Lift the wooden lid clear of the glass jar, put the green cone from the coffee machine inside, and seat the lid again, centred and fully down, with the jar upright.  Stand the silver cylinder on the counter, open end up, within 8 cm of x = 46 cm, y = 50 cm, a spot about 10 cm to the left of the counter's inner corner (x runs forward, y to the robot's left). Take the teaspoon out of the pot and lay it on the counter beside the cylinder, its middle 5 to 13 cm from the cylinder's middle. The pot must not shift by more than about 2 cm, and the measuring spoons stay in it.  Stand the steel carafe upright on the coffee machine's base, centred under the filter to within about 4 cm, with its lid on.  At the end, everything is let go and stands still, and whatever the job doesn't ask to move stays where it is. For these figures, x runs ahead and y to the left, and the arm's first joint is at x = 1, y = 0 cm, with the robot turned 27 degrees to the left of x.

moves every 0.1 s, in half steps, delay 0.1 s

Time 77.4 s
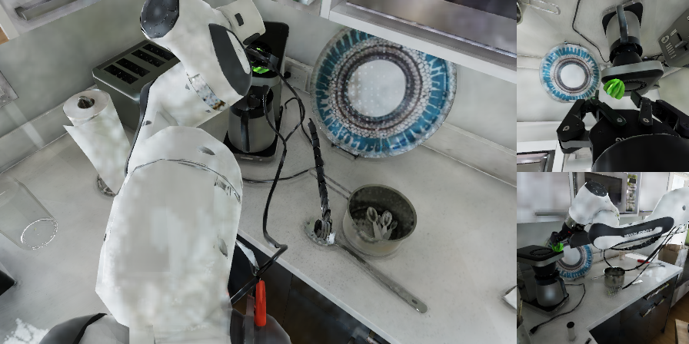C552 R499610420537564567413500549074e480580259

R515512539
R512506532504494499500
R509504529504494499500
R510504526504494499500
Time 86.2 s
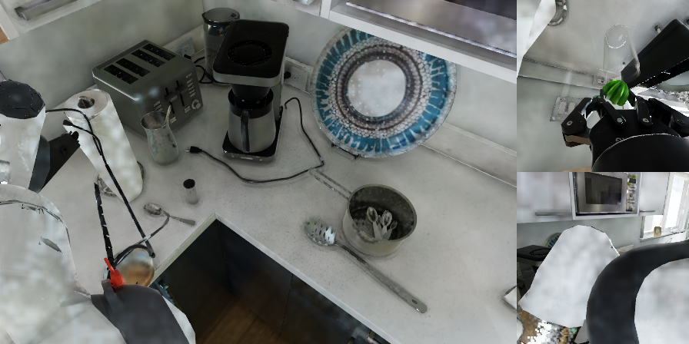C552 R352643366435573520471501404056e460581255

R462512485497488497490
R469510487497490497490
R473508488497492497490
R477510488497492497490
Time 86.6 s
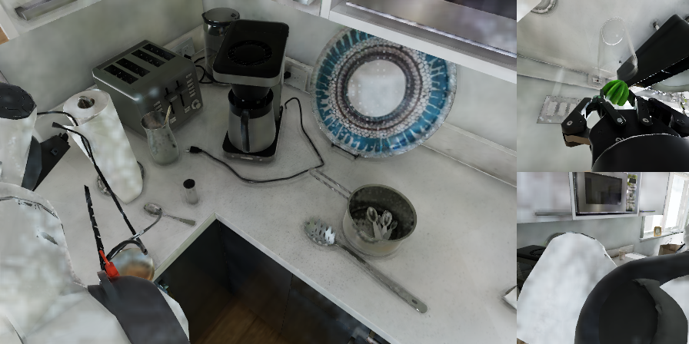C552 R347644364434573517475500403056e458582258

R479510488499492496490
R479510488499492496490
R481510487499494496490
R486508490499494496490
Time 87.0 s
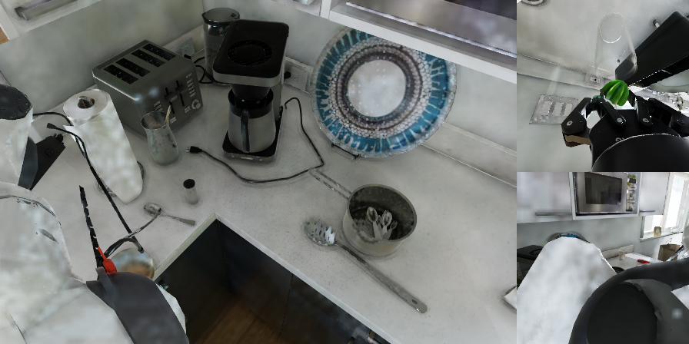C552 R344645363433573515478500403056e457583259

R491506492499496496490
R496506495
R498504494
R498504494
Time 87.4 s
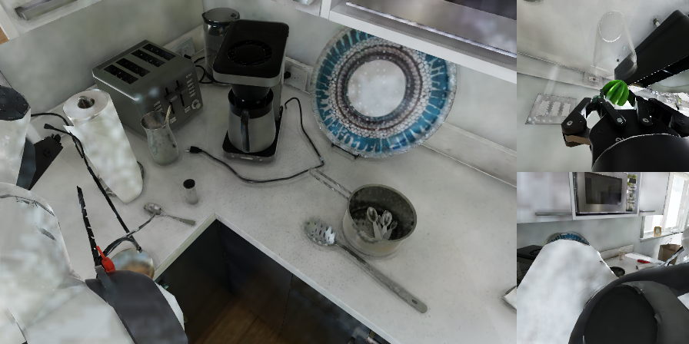C552 R343645363433573515479500402056e457584259

R498504494
R499504496
R499504498
R503504501
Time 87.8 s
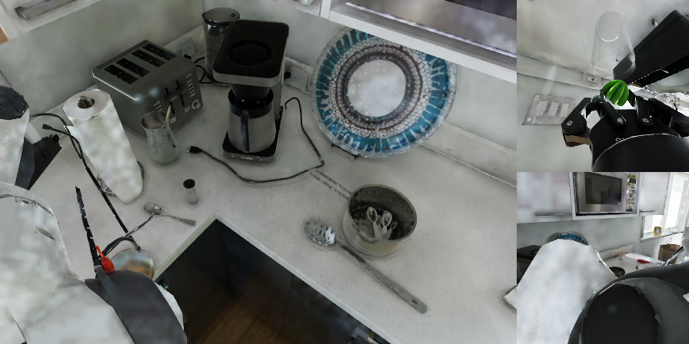C552 R342646362433573513480499402056e456584259

R503504501
R503502501
hold
hold
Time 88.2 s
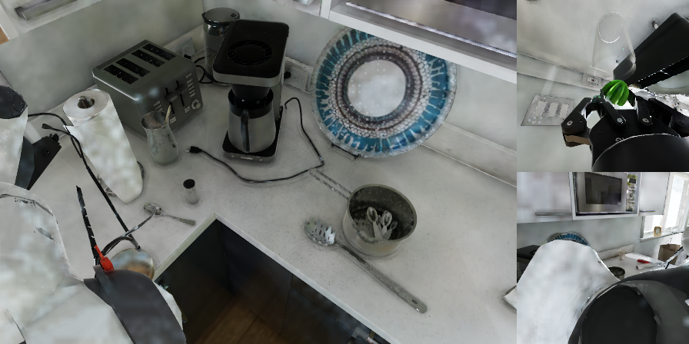C552 R343646362434574513480500402056e456584259

hold
hold
hold
hold
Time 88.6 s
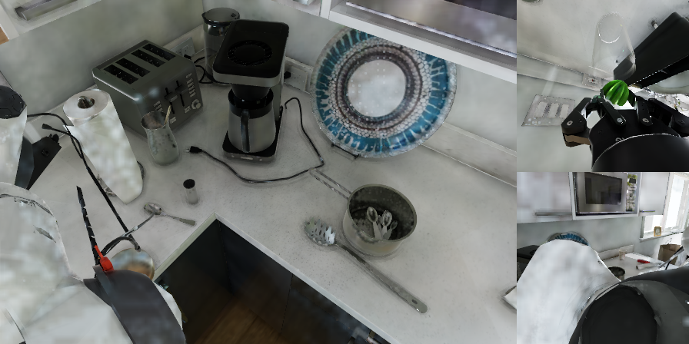C552 R343646362434574513480500402056e456584260

R503528501496500487490
R505552503494500475490
R502550506495500477490
R496552508496500480490
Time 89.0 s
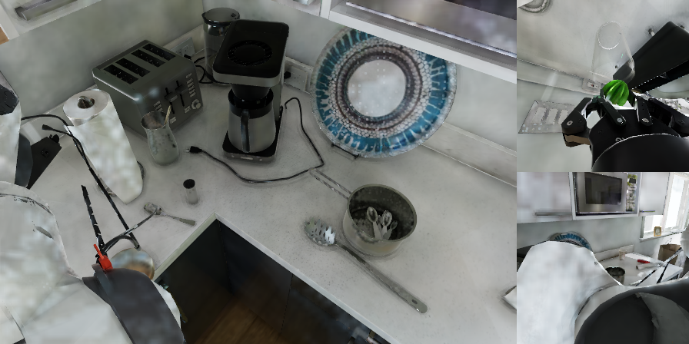C552 R344651362442580512480500402056e455585261

R494548508496500482490
R496546508497500484490
R496538506496500487490
R496530506497500490490
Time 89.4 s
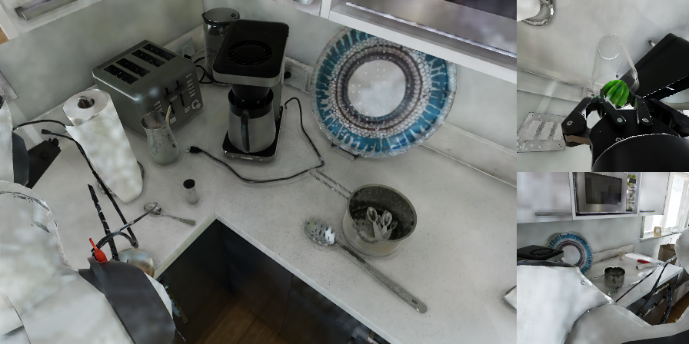C552 R344659362449586510479500402056e452588264

R495524504498500494490
R497520503
R496518501499500496490
R496516501
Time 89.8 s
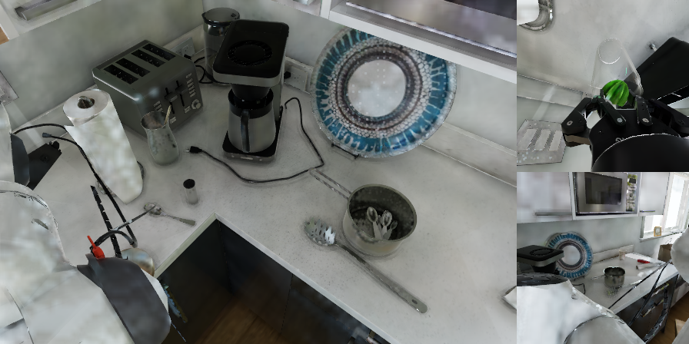C552 R344662362452587510479499402056e451589265

R496516501499500496490
R496512501
R496506501
R496502501
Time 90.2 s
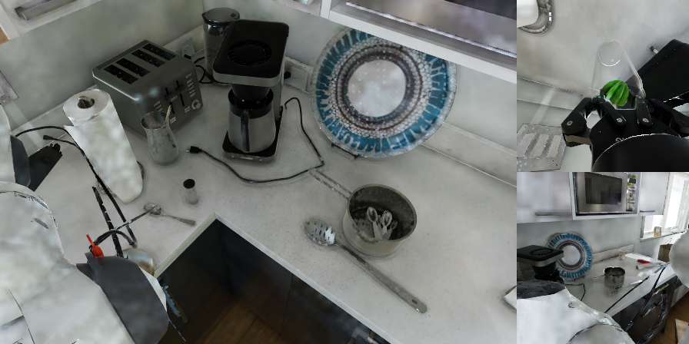C552 R344665363454588509479499402056e450590266

hold
hold
hold
hold
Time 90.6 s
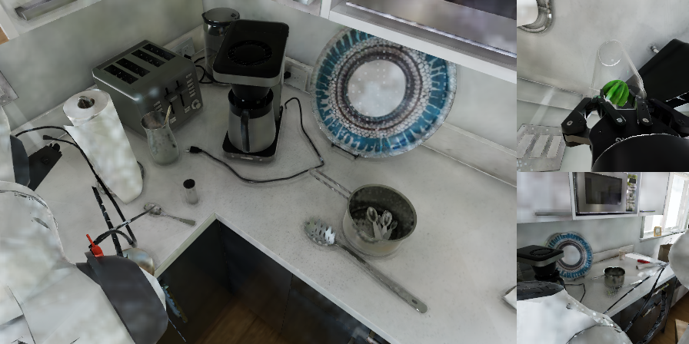C552 R344665363454588509479499402056e450590266

hold
R500500500500500500514
R500500500500500500506
R500498500500500500506
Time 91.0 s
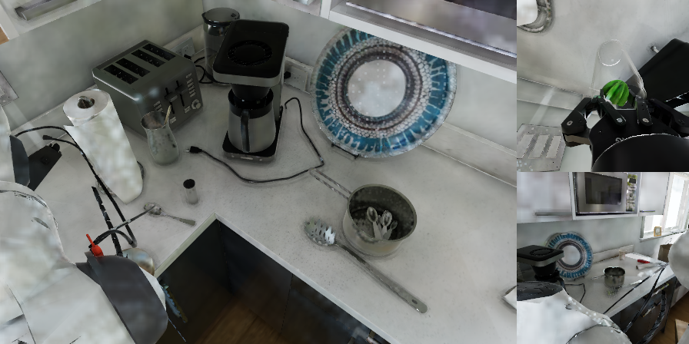C552 R344665363454588509479499402062e449590266

hold
R506466498501500510500
R510432497504500520500
R533408485498504532500
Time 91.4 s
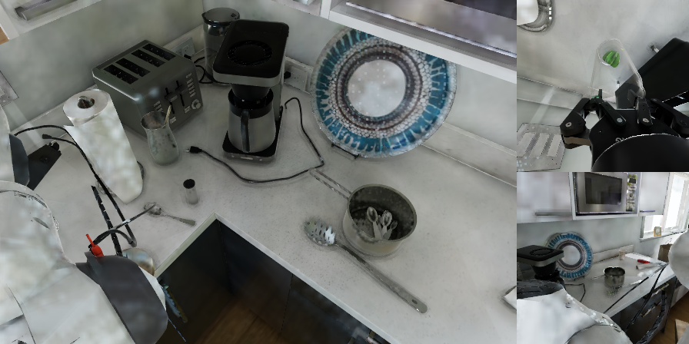C552 R344663363453588510479499402062e450590266

R558396473492508540500
R586424460484514537500
R603456448480516530500
R592484441481514521500
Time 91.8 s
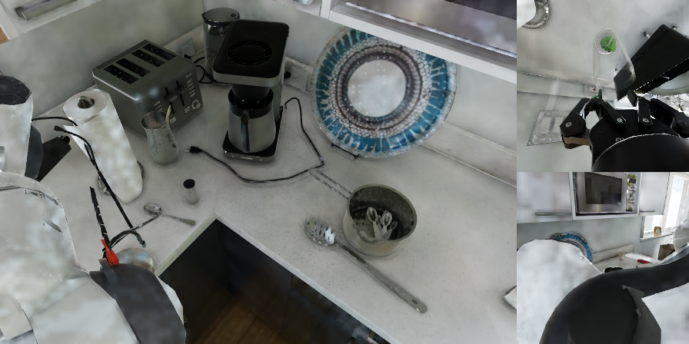C552 R349650363439579508473489404062e456585261

R590496435478514517500
R592498433476514518500
R583498438478512517500
R592498439478514517500
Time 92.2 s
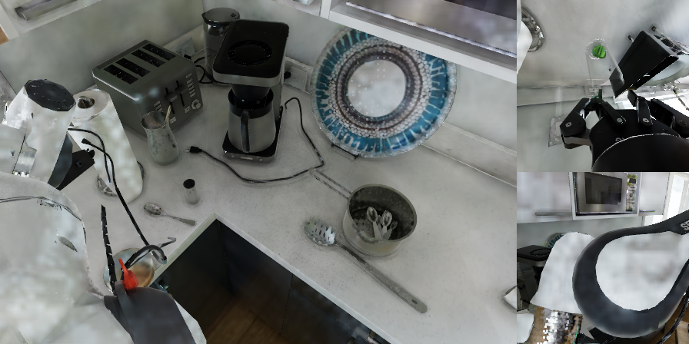C552 R362647357431573503467472410062e463579253

R596498440477516520500
R587500445480514517500
R594504445479516519500
R595510442477518520500
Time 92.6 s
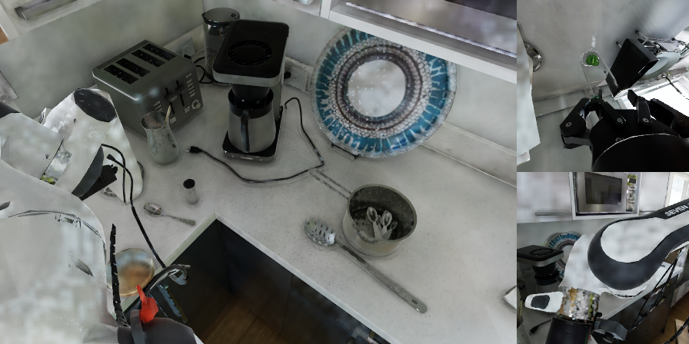C552 R373647352426567499463457418062e468576246

R585512445481516519500
R590518446481516521500
R590522446482518523500
R584524448484518522500
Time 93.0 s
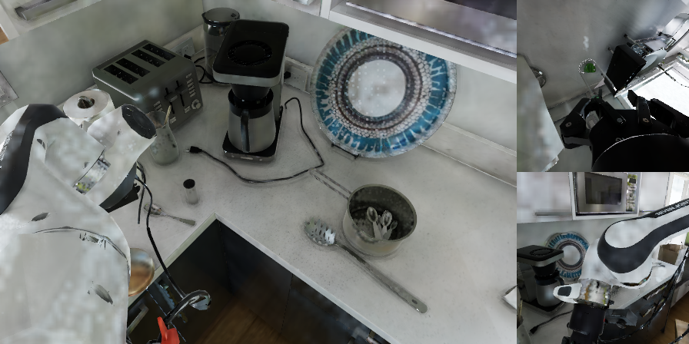C552 R384648347420560497461444427062e471574241

R588530448484518522500
R588534446483520524500
R585536450485520524500
R587542449485520524500
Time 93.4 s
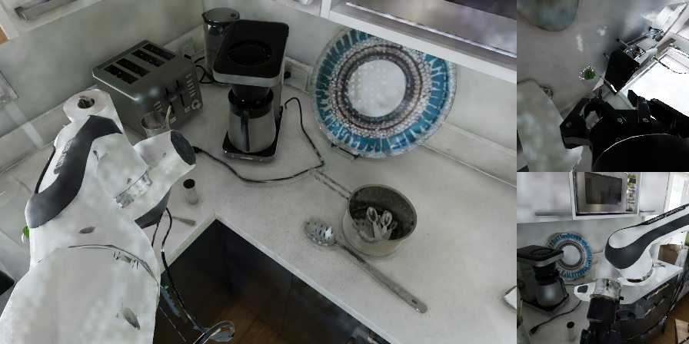C552 R396653343414551497462432438062e474573236

R587544449485520524500
R583544452485522524500
R583544452485522526500
R583544452485522526500
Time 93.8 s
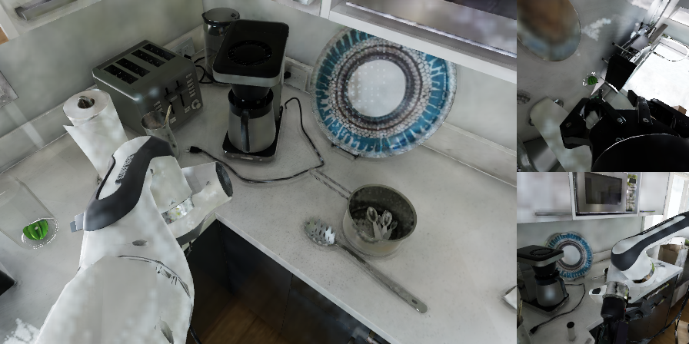C552 R408660338409542499464421449062e476573235

R582542455487522525500
R582544455485524526500
R581544457485524526500
R579544458485524524500
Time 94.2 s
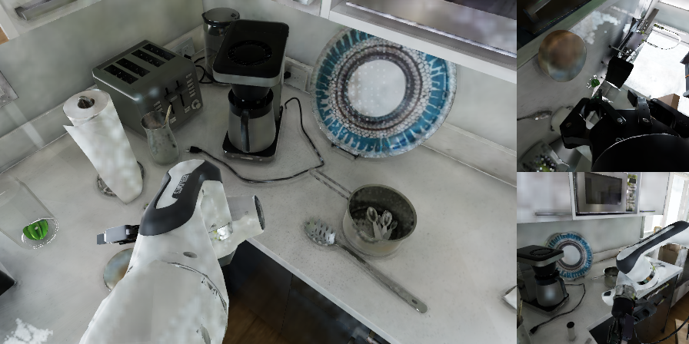C552 R420666333405532503470413461062e479573235

R578546462485524526500
R579550464485526526500
R576550467485526526500
R570560469483526526500
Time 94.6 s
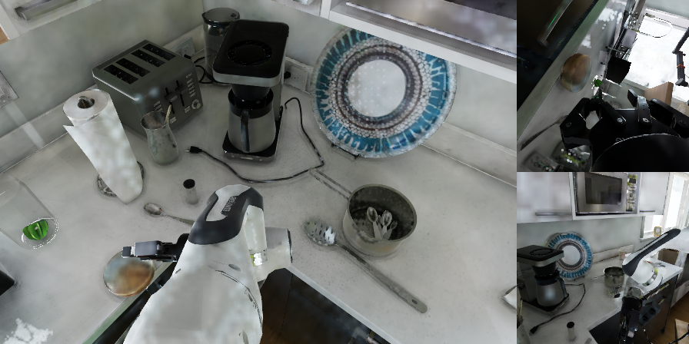C552 R432672327403522509476406474062e482574238

R564566471481526527500
R551564477485524524500
R539574483485526524500
R528576489486524523500
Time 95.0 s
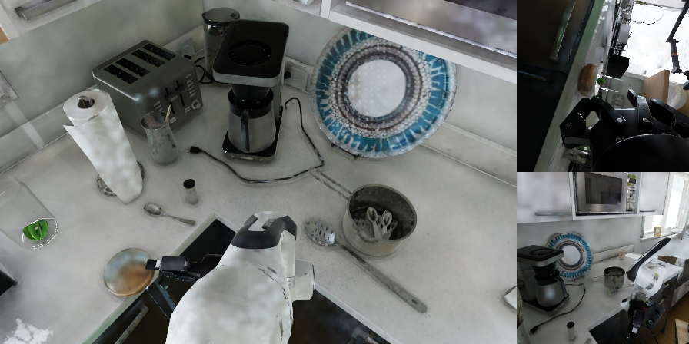C552 R441681324402513516485402487062e485576246

R518574492486524523500
R513562496491520518500
R508554498494518514500
R504544501495516512500
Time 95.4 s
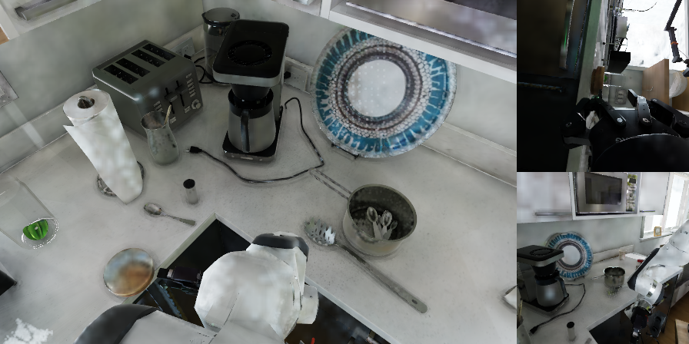C552 R442690322403506522493400496062e487580257

R504536505497516511500
R504530507499514509500
R504528507500514506500
R504526505500514506500
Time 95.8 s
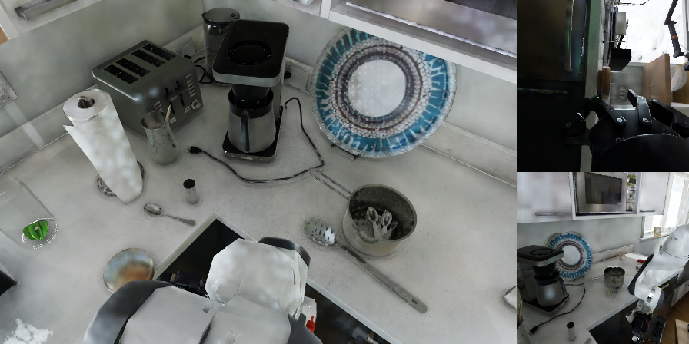C552 R442695322403503525497400500062e488583263

R502524506500514506500
R501522504500514506500
R501520504502512506500
R501514504503510503500
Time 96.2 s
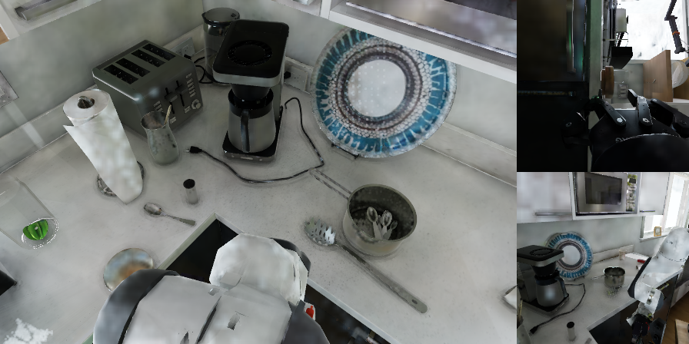C552 R442698322404501527499400502062e488585266

R502510506503510503500
R502506506505510503500
R501504504505510503500
R501502504504510501500
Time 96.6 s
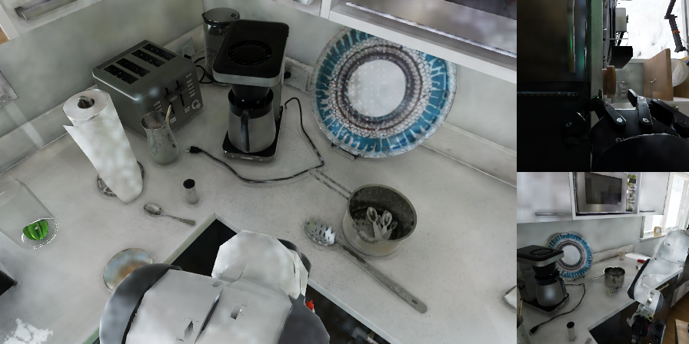C552 R442699323404501527500400503062e489586268

R501502504504510501500
R500502500503508501500
R501502496502506499500
R500502494
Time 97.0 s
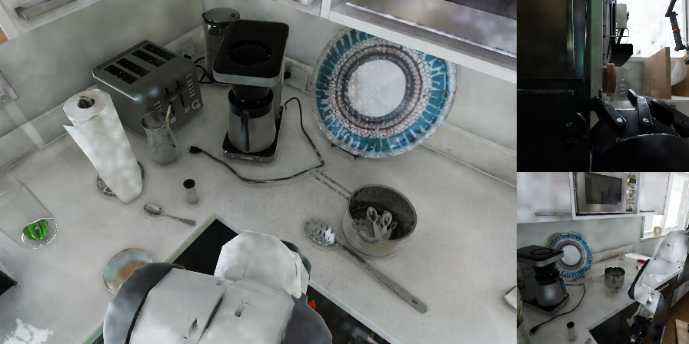C552 R443699324405499530501400501062e489586268

R498502494
hold
hold
hold
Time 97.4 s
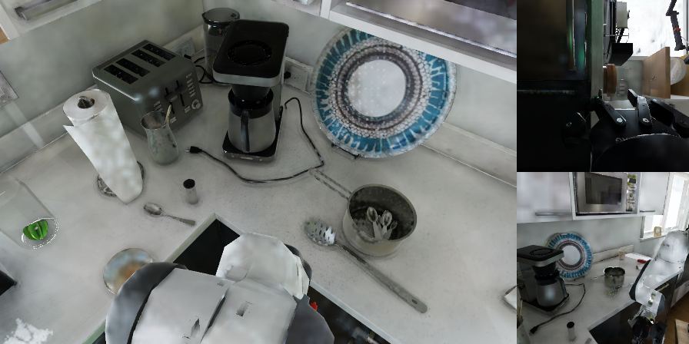C552 R442699323405499531501400500062e490586268

hold
hold
R483498507499500498479
R468498512499500498479
R458498512499498498482
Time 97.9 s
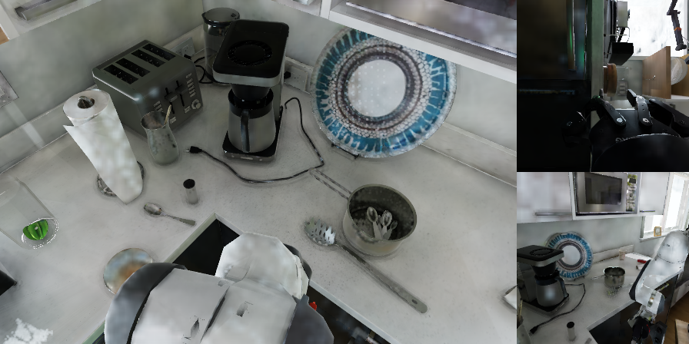C552 R441699324405499532501400500048e489586268

R457500510499498498492
R464500505
R472500505
R476500504
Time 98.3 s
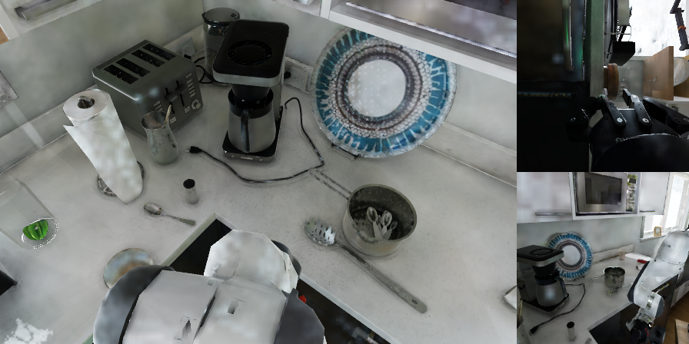C552 R436699325405499531501400500040e487586268

R478498503
R478498503
R476498504
R480500502
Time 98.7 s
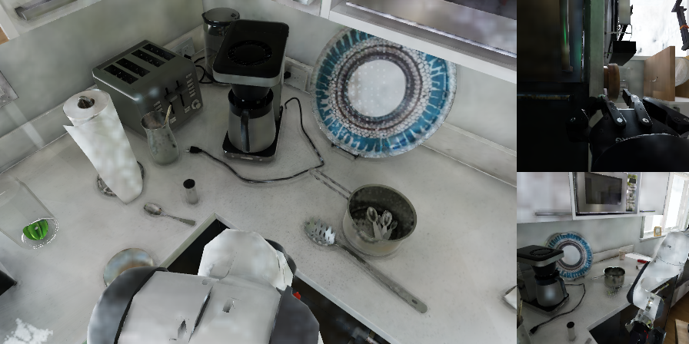C552 R434699326405499531501400500040e486586268

R484500501
R489500499
R494500500
R494500500
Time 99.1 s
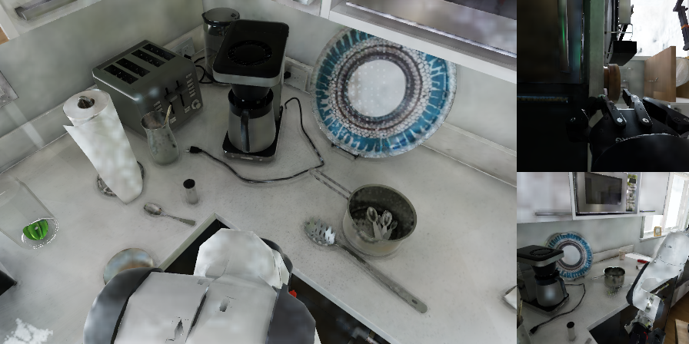C552 R432699327405500531500400500040e486586268

R494500500
R496498499
R497498499
hold
hold
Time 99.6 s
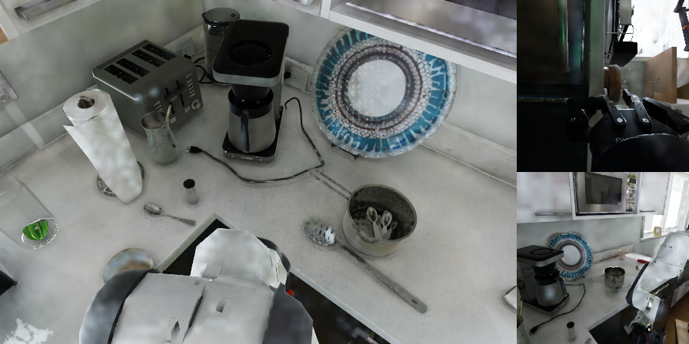C552 R431699326405500531500400499040e485586268

hold
hold
hold
hold
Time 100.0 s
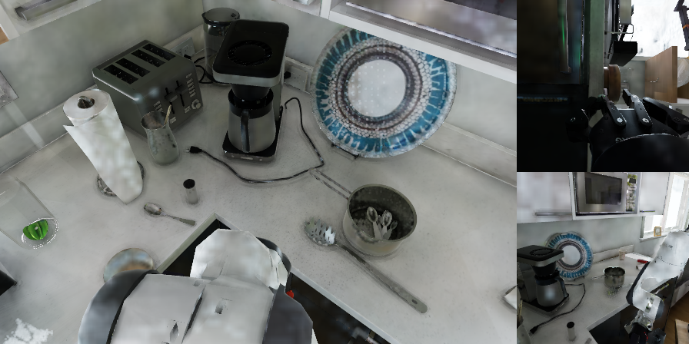C552 R432699326405500531500400500040e485586268

hold
hold
R500500500501500502460
R500500500501500502460
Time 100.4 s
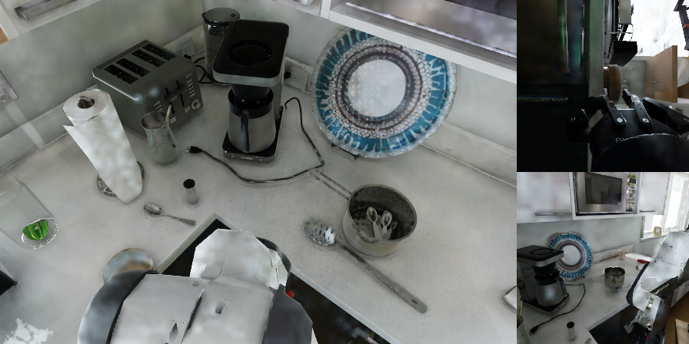C552 R432699326405500531500400501037e485586268

R500498500501500502463
R500498500501500502474
R500498500501500502475
R500498500501500502475
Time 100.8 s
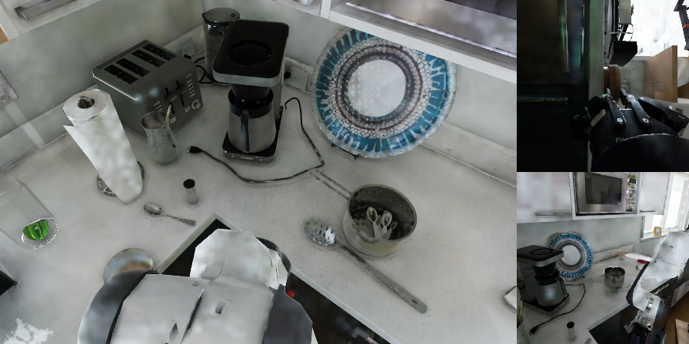C552 R432699326405500531500400501025e485585266

R494470502501500502475
R490440503
R466408513
R446384522
R423376527
R410378527
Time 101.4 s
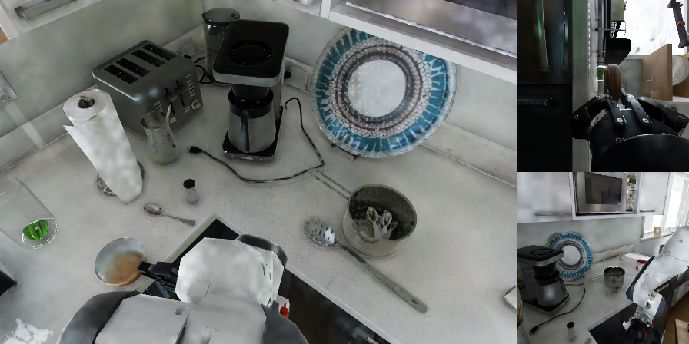C552 R426686331405498531503400500025e482580258

R407382526
R410386527
R411392529
R412396533
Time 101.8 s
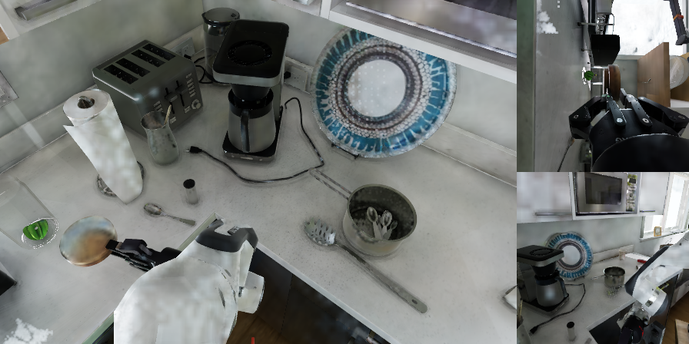C552 R412668335405498531502400500025e478575243

R404404541
R398410548
R401430551
R405446550
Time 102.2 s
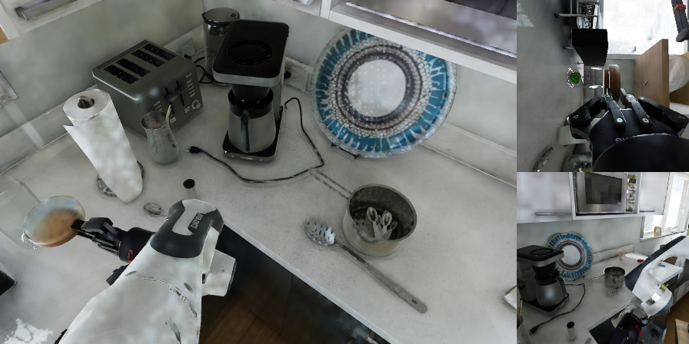C552 R397654340405498531502400500025e475573235

R413460549
R414474553
R411484556
R408492559
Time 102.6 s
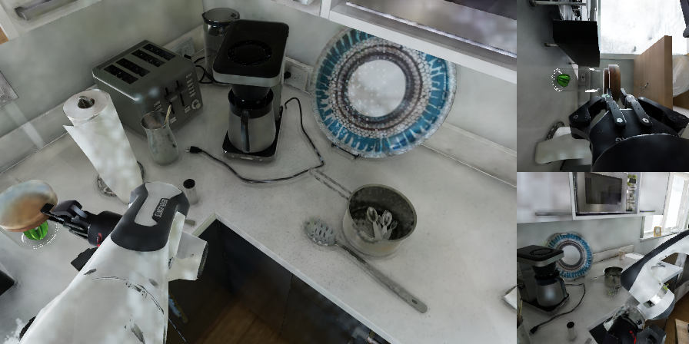C552 R385647344405498531502400500025e473573235

R403500563
R405506562
R412510560
R425512556
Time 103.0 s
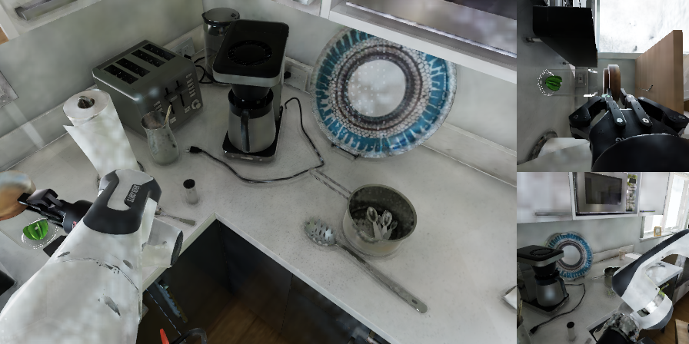C552 R374646348405499531501400500025e470574240

R439512551
R448512546
R455512542
R461512536
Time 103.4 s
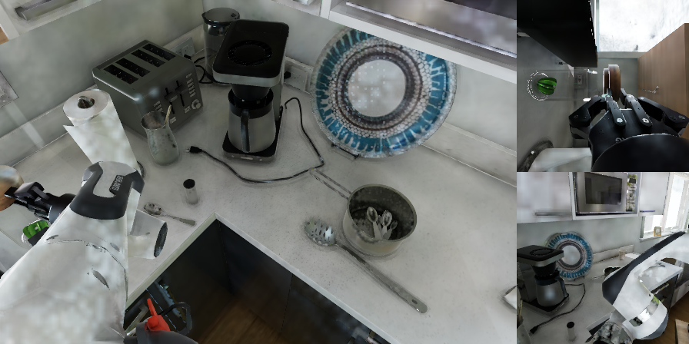C552 R366646352405499530502400502025e468576246

R465510534
R468510531
R470510531
R469510529
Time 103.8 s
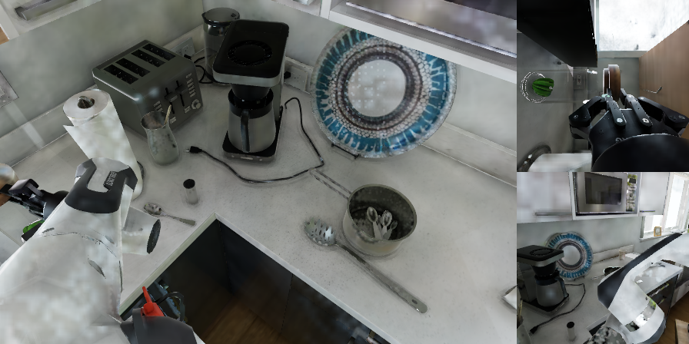C552 R362646354405499530502400502025e466577249

R473510528
R477510526
R483510524
R486510523
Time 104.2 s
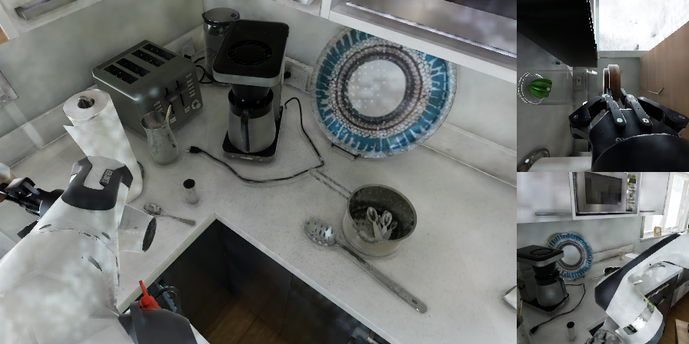C552 R361646355405499530502400502025e466578250

R488508521
R488508521
R489508518
R492506513
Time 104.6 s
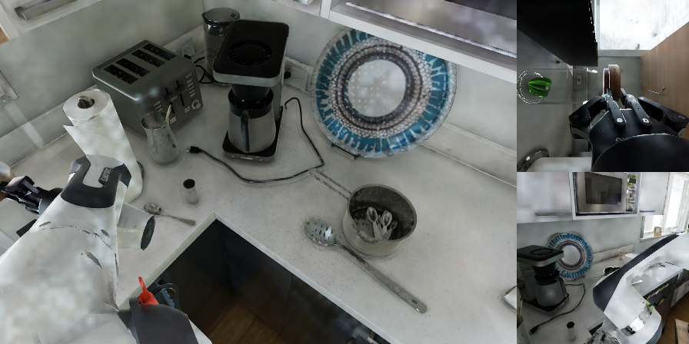C552 R359647357405500531501400501025e465578251

R496504508
R501502504
hold
R504498499
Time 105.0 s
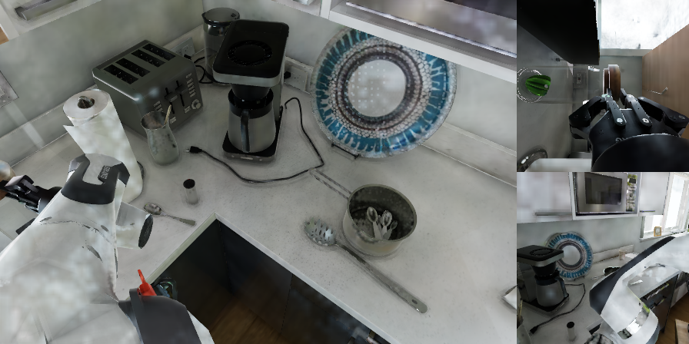C552 R358648358405500531500400500025e465579253

R504496499
R504496499
R503496497
R503498497
R503498497
R503498495
